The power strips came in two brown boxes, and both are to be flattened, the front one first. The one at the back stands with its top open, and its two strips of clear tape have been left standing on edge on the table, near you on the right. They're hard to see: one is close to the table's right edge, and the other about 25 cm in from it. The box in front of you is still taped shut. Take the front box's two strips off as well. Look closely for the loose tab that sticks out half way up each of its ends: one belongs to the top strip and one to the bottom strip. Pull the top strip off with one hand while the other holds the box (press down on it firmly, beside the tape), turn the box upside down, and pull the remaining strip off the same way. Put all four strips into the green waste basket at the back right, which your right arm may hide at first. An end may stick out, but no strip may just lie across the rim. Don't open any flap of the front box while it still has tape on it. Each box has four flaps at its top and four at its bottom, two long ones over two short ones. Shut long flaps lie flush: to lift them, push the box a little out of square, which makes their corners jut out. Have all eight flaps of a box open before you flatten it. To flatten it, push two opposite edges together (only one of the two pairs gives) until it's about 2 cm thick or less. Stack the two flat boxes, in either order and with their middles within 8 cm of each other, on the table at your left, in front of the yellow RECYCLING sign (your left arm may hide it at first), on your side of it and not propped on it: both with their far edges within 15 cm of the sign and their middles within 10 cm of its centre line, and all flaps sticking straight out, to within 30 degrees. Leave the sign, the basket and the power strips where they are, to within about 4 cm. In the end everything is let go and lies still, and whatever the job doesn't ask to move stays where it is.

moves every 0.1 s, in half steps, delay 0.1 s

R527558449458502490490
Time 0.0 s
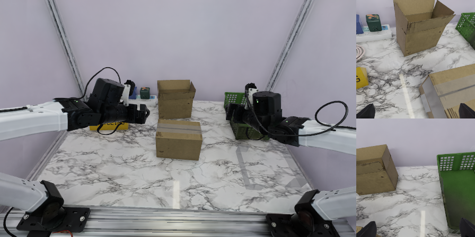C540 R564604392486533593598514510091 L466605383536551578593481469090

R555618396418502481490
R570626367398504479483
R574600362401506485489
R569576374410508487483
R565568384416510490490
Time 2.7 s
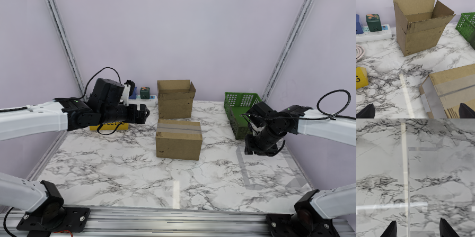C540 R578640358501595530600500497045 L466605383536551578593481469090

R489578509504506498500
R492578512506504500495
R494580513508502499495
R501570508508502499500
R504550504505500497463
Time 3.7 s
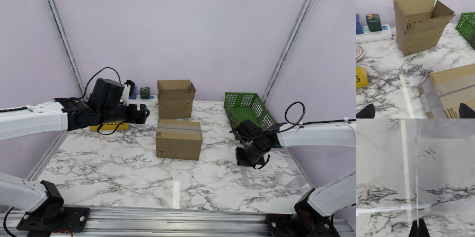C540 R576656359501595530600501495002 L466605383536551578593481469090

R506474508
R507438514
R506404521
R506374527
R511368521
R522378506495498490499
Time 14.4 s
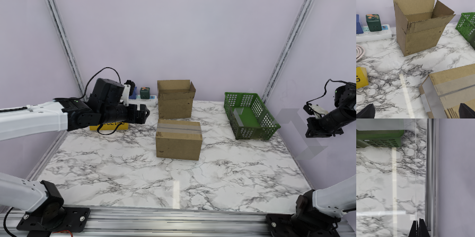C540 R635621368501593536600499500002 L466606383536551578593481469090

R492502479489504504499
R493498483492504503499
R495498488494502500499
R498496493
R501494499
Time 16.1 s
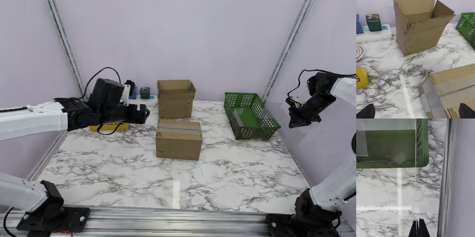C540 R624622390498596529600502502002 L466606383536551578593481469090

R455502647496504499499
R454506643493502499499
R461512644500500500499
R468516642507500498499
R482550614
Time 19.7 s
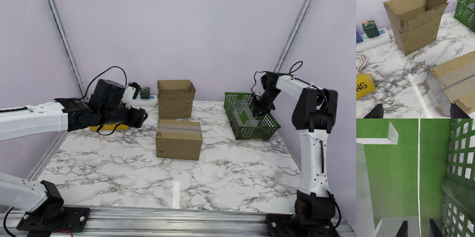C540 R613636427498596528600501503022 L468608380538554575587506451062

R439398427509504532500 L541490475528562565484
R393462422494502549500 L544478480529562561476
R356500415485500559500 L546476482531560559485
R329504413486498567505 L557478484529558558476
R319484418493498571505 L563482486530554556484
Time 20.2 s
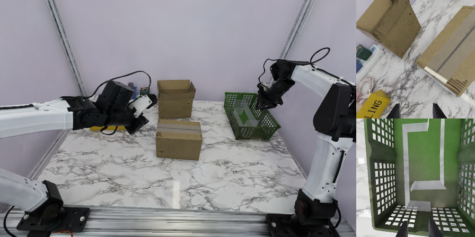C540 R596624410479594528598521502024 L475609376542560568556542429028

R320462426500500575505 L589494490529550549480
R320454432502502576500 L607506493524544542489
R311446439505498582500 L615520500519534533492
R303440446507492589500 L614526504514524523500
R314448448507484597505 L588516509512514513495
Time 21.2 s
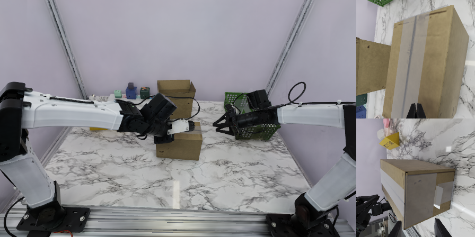C540 R541626381412543520545589504035 L501621372543568559513560421000

R488578489484488555500 L518464510508500494500
R496576486483490541500 L516468509508500494500
R495528493495490530500 L513476506507500495500
R496492502506490521500 L507488504
R497476503510492516500 L504496501
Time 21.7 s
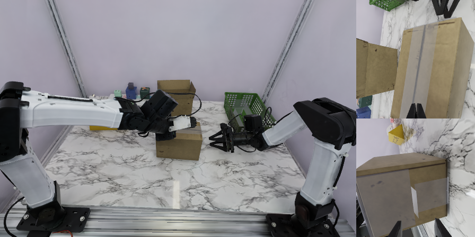C540 R540642379405527515526596491035 L503617373544565562515562423000

R500484500506492511500 L503498503
R501490499503494508500
R503496497500494506500
R503500497499494504500
R503504497
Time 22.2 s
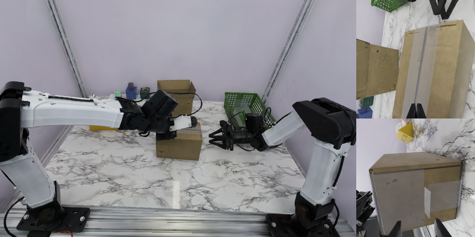C540 R540639379403522513522598496035 L503617374545565562515563424000

R503506500
R499504501
R499502501
R499500504
R500500506
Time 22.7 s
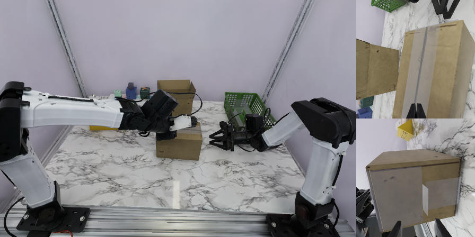C540 R540640379403522511521598494035 L503617374545565562515563424000

R499500504
R499498504
R499498504
R499498504
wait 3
R481500510508496509500 L504526498500500497500
R459500520513490519500 L508552497
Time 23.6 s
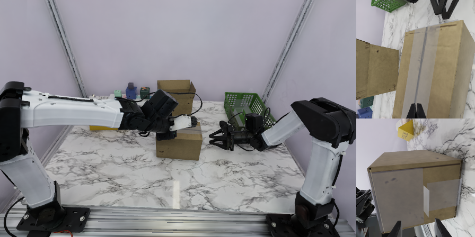C540 R540639380403521512521598495035 L504616374545564562515563424000

R449510516510490522500 L505562497
R445514502504490522500 L497574492
R451504486503490518500 L490570491
R458496487504492514500 L487560491496500504500
R473486492505494510500 L487550491
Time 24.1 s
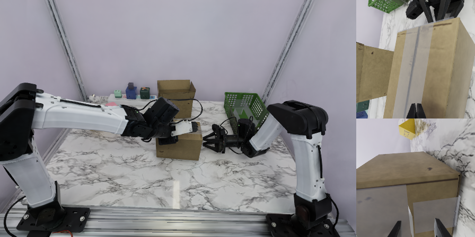C540 R532647381401513508512599495035 L505624374546563563516563424000

R483482495505496507500 L488540489496500504500
R490484496503498505466 L488534489496500504500
R493490496502498504466 L485532490496500504500
R494492495500498503481 L485532490495500506500
R494498492 L485534490495500506500
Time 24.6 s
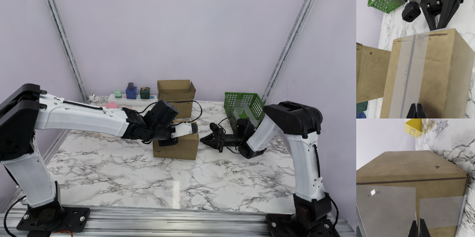C540 R531644382401509507509600500001 L505625374547562563516564425000

R495504490 L488528489495500506500
R497504492 L490522491496500504500
R497504492 L490522491495500506500
R519524482490498484500 L487522491495500506500
R541542472482496466500 L487520491493500507500
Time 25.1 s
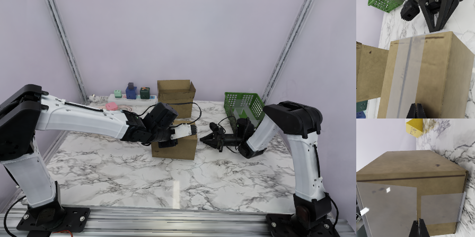C540 R531644382401509507509600499001 L505626374547561564517564425000

R554532473480498459500 L487520491493500507500
R561524471480498456500 L487520494493500507500
R558516471480498459500 L487520494493498507500
R552508471479498460500 L487520494493498507500
R544492475479500463500 L487520497495498509500
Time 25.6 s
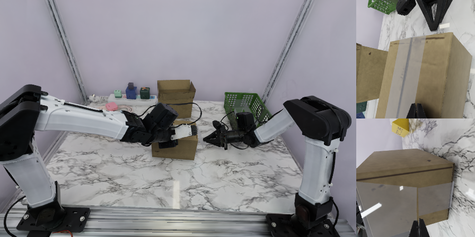C540 R535642381405530506530596498001 L506626373548561563517564425000

R538476478481500464500 L487518497495500509500
R525450484484500473500 L487518497496500507500
R512428492490500478500 L490516496496500507500
R501422493491502486500 L491516498496500507500
R494422495492504491500 L491514498496500507500
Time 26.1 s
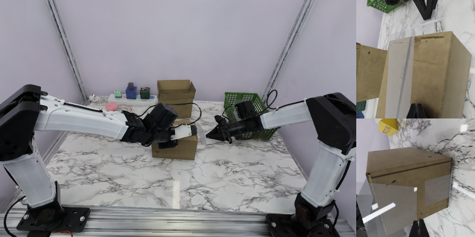C540 R536634381410544505544590496001 L505626373547562563517564425000

R487424494494504495500 L491514498498500506500
R481422497493504496500 L491514498498500506500
R477418496494504498500 L493514496498500506500
R474416496494504498500 L494514498498500506500
R474418496494504498500 L494514498498500506500
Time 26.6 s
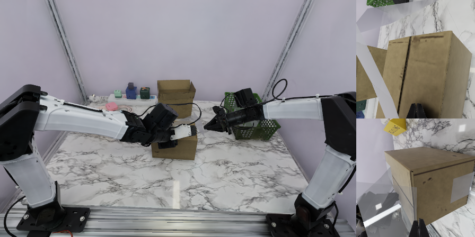C540 R531622381411545505545589496001 L505626373547562563517564425000

R474416496494504498500 L494514498498500506500
R474414496493504499500 L494514498498500506500
R476410494494504500500 L494514498498500506500
R477406496495504503500 L494514498498500506500
R476400497495502506500 L493514499498500506500
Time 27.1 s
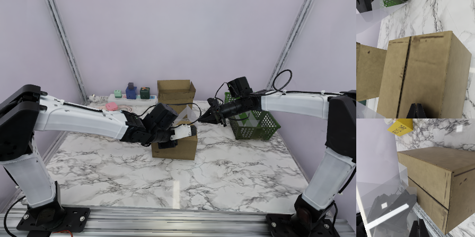C540 R524613381414550505550587495001 L505626373547562563517564425000

R472390499496502507500 L493514499498500506500
R470384500499500510500 L493514499498500506500
R467402498499500507500 L493514499
R471424496 L493514499
R466434502497500500500 L494514500
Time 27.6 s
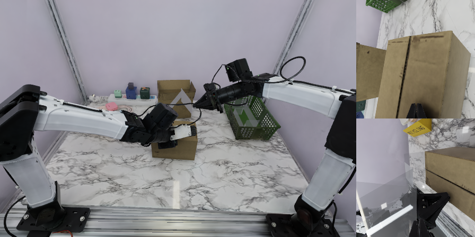C540 R516594381411545505545589497001 L505626373547562563517563424000

R461436508501500501500 L494514500
R474456509 L494514500
R491476508 L494514500
R506492508 L494514500
R511494512500506497500 L494514500
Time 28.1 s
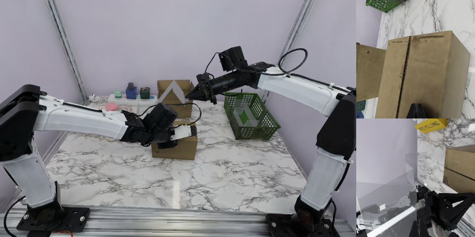C540 R510587380410544503544590498001 L505626373547562563517563424000

R511492512 L494514500
R509490514 L494514500
R508490512 L494514500
R508492512 L494514500
R506498508 L494512500
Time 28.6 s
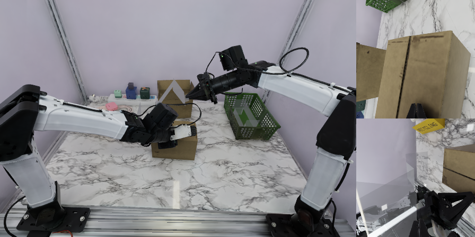C540 R510586380411545504545589497001 L505626373547562563517563424000

R504500504 L494514500
L494514500
L494514500
L494514500
L494514500
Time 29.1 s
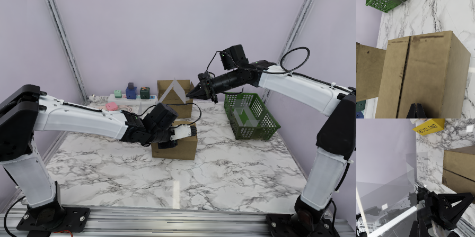C540 R511586381411545505545589497001 L505626373547562563517563424000

L494514500
R534472498528502495500 L494514500
R569442497557504489500 L494514500
R602436494585500485500 L494514500
R622432485604496482500 L494514500
R627452484615492476500 L494514500
R620478491616492469500 L494512500
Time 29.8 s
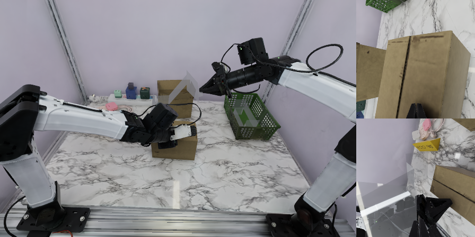C540 R527578381414545525551580531001 L505626373547562563517563424000

R624496511615502463500 L494514500
R632498526617512462500 L494514500
R648494540614528459500 L491506498496500507500
R660484548612540461500 L487498497496500510500
R665486555604554464500 L487488497496500510500
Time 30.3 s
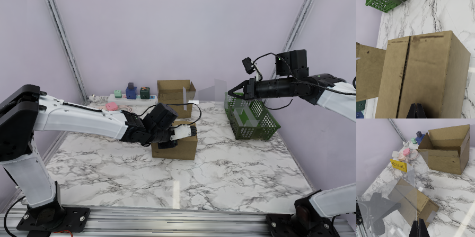C540 R555582384429539558570537561001 L505626372547563562516563424000

R669492559596564467500 L490476499498498509500
R663522569574568474500 L497462503500498503500
R658540578555570480500 L506446508
R632550580536560486500 L509446511505500494500
R609556575524552491500 L513446512508500491500
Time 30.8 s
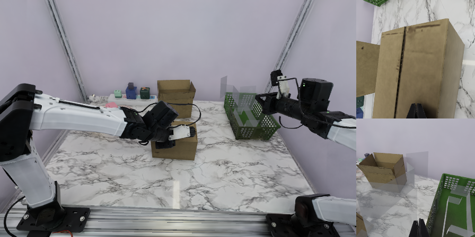C540 R586594396465524590593505535001 L502627371541570559511560421000

R576542559515538495500 L518448516509500487500
R552534544511526496500 L521446516510500485500
R531508522511516499500 L522446517510500485500
R519492512513510501500 L522446517510500485500
R509490502511506499500 L519448517510500485500
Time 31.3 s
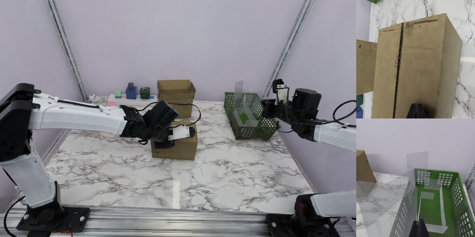C540 R596603404480524595598502520001 L501627370540570558510560421000

R506494500508504499500 L522448517512500484500
R506498500507504501500 L522448517512500484500
R505500497506504500500 L524450516512500484500
R504500498 L522454514512500484500
R503496500 L519462512509500487500
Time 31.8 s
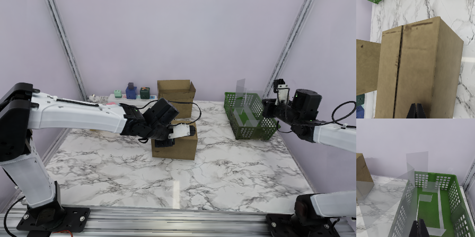C540 R596603404482522596598501519001 L502624371541569559512561421000

R503492500 L515472508508500488500
R501494499 L510480506504500493500
L506490502
hold
hold
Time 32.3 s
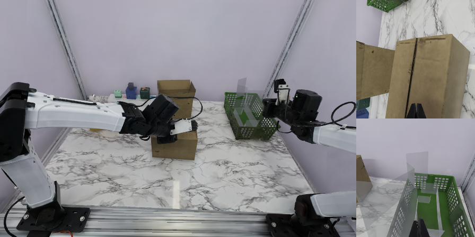C540 R597602405482520596598500518001 L504620373545565561515562423000

L499504499
L499504499
L499504499
L499504499
L499504499
L499504499
R500504500 L499504499
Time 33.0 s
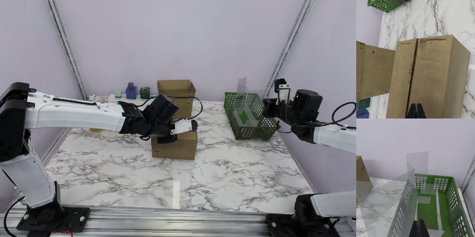C540 R597601404482520596598500518001 L504620373545565561515562423000

L499504499
R502516513507490501500 L499504499
R503528527518482500500 L499504499
R515568535513482501500 L499504499
R517598539506484500500
R506578527507486498500 L499504499
R494546519513488498500
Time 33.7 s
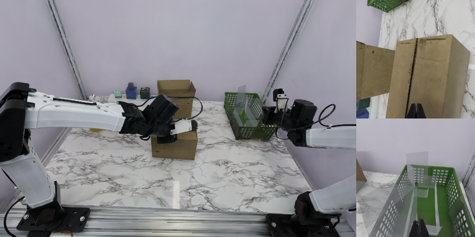C540 R603619409481523595598503519001 L504620372545565561515562423000

R485536511513488498500
R483546507506490500500
R486538504503492500520
R487522502503492500520
R489496504507492498516
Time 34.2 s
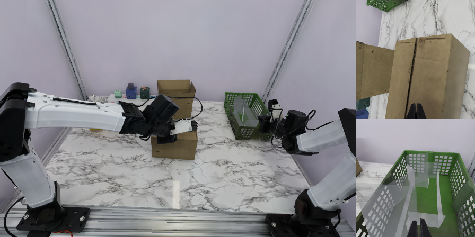C540 R603629409479524595598503521020 L504620372545565561515562423000

R489488506508492499500
R489496504504494498500
R489498504503494500500
R492502503
R493502502
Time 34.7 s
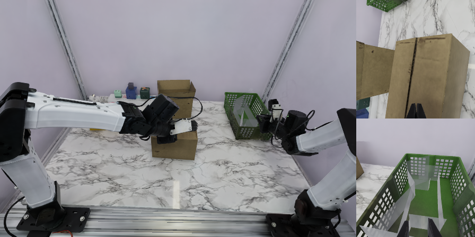C540 R602627409477521595597502523020 L504620372545565561515562423000

R495502503
R497498503
R499496501
hold
R500496503
R500496503
R500496503
hold
R500496503
R500496503
R500496503
hold
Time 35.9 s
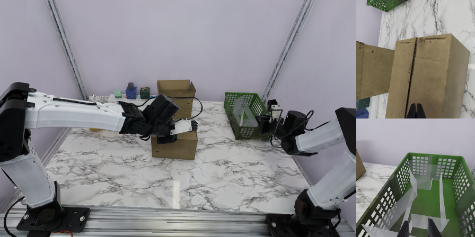C540 R602628410476521595597502524020 L504620372545565561515562423000

hold
hold
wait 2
R491488468497492492500 L503476500519528490514
R482474436493484483500 L507450498537558479507
R445452414505462467500 L466450499550572477511
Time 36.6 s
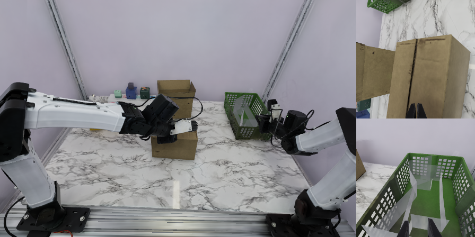C540 R601626408475522594597500526020 L504620372550562560509565424010

R413448402517444454500 L429444502558578474500
R381494414515428444506 L415442497562580472513
R361544425509418436506 L417442488566584470508
R353550437518414431507 L420434488576586471513
R349528444534412431500 L417430485587586471509
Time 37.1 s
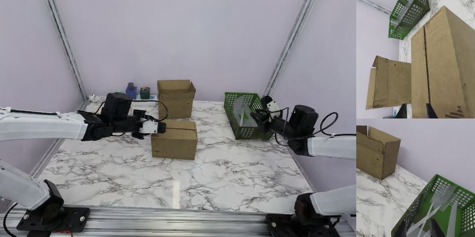C540 R581615395446519582574465558027 L483613377578537551495584446021

R354504451560408435507 L412462497588576476515
R357490454579406441505 L411496504587568481510
R371508450593406449509 L443558495570564487512
R379520447604406458506 L471608485555560492506
R394530451613410472510 L501626469538556493508
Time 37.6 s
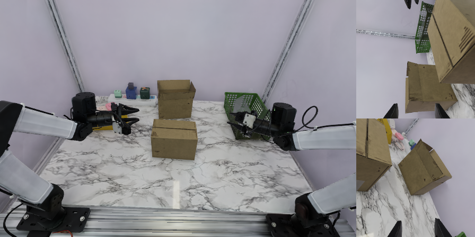C540 R554618388414519548518423562039 L465618385593511534495598482041

R404532455618414484507 L511624467532550494505
R425556463605426496507 L505600473525538493506
R441576470590434504500 L500582484522530493500
R463582475567450509500 L500546494519520493500
R475578480552460508500 L500526500518516495500
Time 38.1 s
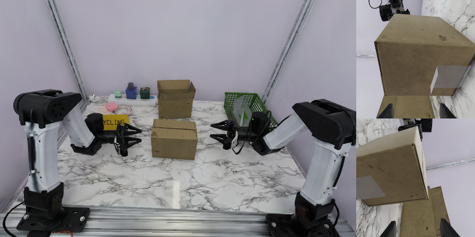C540 R539635385401509514494402520047 L467642382599507514495599490048

R485552484537470509500 L500510494511510496500
R489536488527478508500 L498504493507508498500
R494518489517486505500 L497504492
R498510485509490502500 L495508493
R499504486501494501500 L497508495
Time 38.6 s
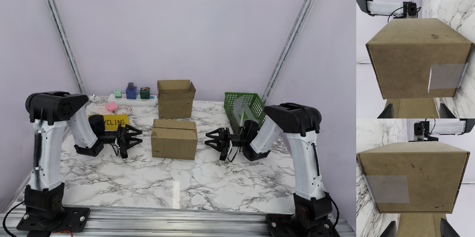C540 R537642384400504503496400502047 L467642382599504511496600496048

R501506487 L496508496
R501508490 L497508497
R501512490493498499500 L497508497
R499514492491498498500 L500506497
R501512493491498498500
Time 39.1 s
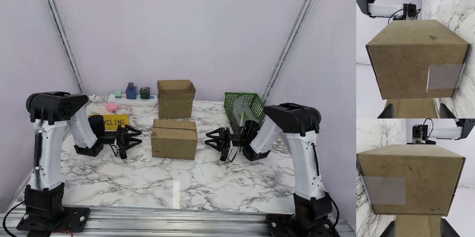C540 R536642384400503502497400499047 L467643381599504510496600496048

R501510493493500499500
R501508496493500499500
R501508496494500498500
R503504497
R503504497
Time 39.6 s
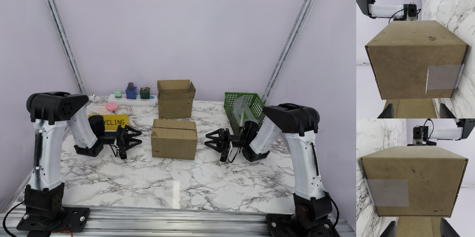C540 R536643383400503501497400502047 L467643381599504510496600496048

R501500499
hold
R500496500
R500494500
R500494500
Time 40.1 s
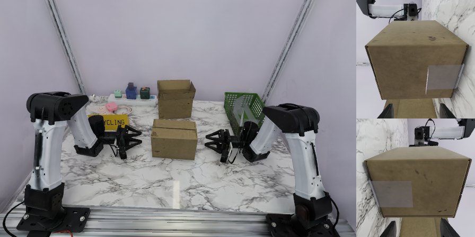C540 R537644383400504501496400503047 L467643381599504510496600496048

R499492501
R500492503
R482492503 L518502500
R465490501503500503500 L536504502
R466490502 L533504505
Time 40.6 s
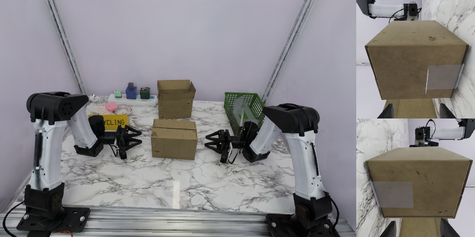C540 R535644381400504499496400503047 L468643381599505509496600496048

R462488509 L540502509
R467488519503508505500 L533498514
R468488525503510505500 L534496516503494497500
R473492521502510504500 L529494512503494497500
R476498521500508503500 L525494511501494499500
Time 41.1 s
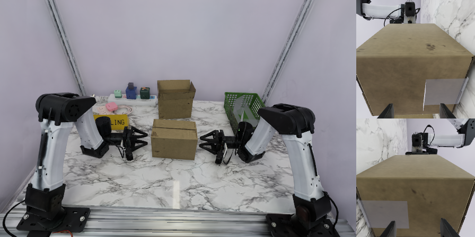C540 R529642379400503497497400501047 L474645381600505508495600495048

R480500522499508501500 L521490513501494499500
R477502523499508501500 L521490513
R477504520499508501500 L522490511
R477508520497508500500 L523492510
R483510519494508500500 L519492509
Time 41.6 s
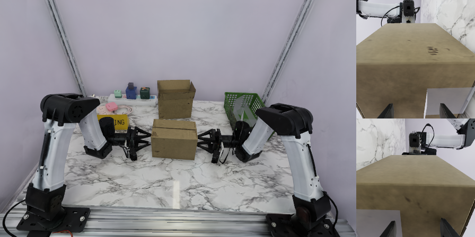C540 R525641380400502497498400499047 L478645381599505509495600495048

R487510521494508500500 L513492509
R490510520494508500500 L512494508
R491512519494508500500 L512494508
R491512519494508500500 L512494505
R491512519496508499500 L510494504
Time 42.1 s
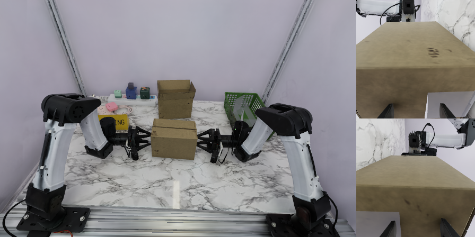C540 R525641380400502498498400500047 L478644383599505511496600495048

R491510516497508500500 L510496498
R492512515497506500500 L510496495
R494512513497506500500 L509496492504506498500
R494510513497506497500 L511496491504506498500
R494510510497506497500 L511496488503508500500
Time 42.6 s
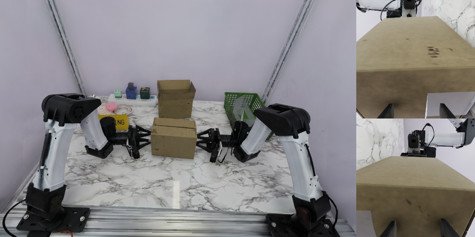C540 R524641381400501498499400499047 L478644384599505514496600494048

R494512510497506497500 L511496488503508500500
R494510510497506497500 L511496488503508500500
R494510510497506497500 L511496488503508500500
R494510510497506497500 L511496488503508500500
R494510510497506497500 L511496488503508500500
R495510512497506497500 L511498488503508500500
R494510510497506497500 L511496488503508500500
R491490510497506497500 L508476488503508500500
R491468510497506497500 L508454488503508500500
R491442508497504497500 L507428483503510497500
R490418505499500499500 L507404477504514496500
R488414492501494501500 L506402466508518494500
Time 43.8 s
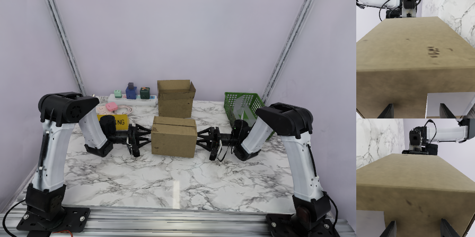C540 R525637384400502502498400502047 L478640385599505515496600492048

R487426481501488501500 L507414456507520493500
R487464475499484501500 L507454447502522494500
R488492474497482500500 L506482442502524494500
R488498474459482501500 L506488444463524491500
R489496477421486502500 L507486450426520488500
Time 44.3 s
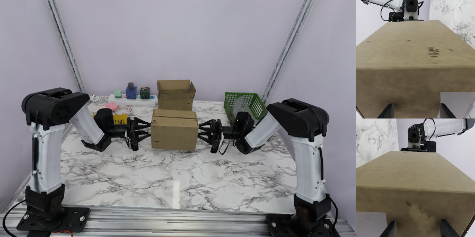C540 R525630384400501500499400504047 L478632384599503513499600491048

R490498478387488501500 L507488456392518487500
R487496478370488500500 L507486458376516486500
R487496478361488500500 L506486463366514486500
R486496477356488500500 L506486466362512487500
R484496475353488501500 L505488470359508487500
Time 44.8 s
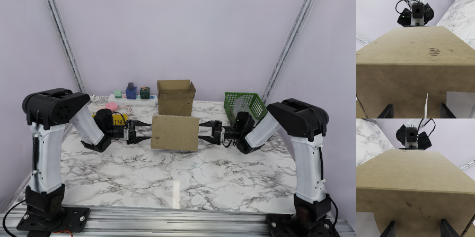C540 R525631384400500501501428569047 L478632382600501509505569428048

R484496475353488501500 L505490473355506489500
R484492475353488501500 L506490478355504489500
R486492474353486501500 L507490480353504491500
R484490475353488501500 L506492481353502491500
R484490475353488501500 L506494481353502491500
